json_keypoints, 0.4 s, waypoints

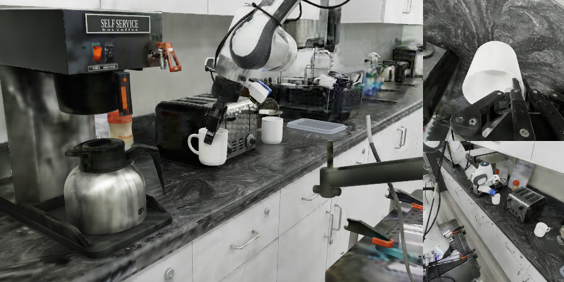R 569 216 131, 28 17 -95, -51 86 0, 8. Camera -142 989 405, 65 -71 -26, -74 -67 0
{"arm": {"points": [535.4, 195.9, 245.0, 575.8, 204.0, 131.4, 561.4, 228.1, 131.4]}}

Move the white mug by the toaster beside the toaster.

{"arm": {"points": [642.0, 222.9, 232.6, 678.9, 231.9, 118.3, 669.0, 249.3, 118.2]}}
